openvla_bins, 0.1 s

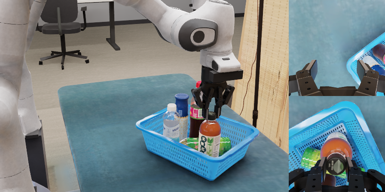R 203 51 1132, 0 92 38, -95 12 -28, 28. L 214 -173 1409, 0 93 38, 14 38 -92, 60. Camera 684, 0 -92 -38

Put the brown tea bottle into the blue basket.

129 126 127 128 128 128 180 128 128 128 128 128 128 181
